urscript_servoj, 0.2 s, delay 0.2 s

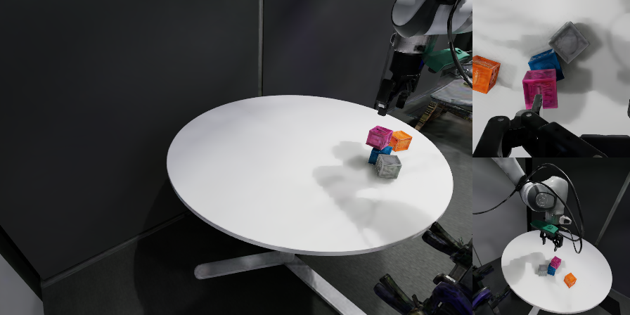R joints -11 15 -12 -123 6 137 -25, 525 -221 200, 1 2 -100, 3 100 2, 88. Camera 203 537 533, 69 -46 -56, -58 -82 -4
servoj([-0.1939, 0.2628, -0.2156, -2.1422, 0.1092, 2.3968, -0.4303])
rq_move(0)

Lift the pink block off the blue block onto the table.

servoj([-0.2484, 0.4286, -0.2031, -2.0016, 0.1518, 2.4234, -0.5477])
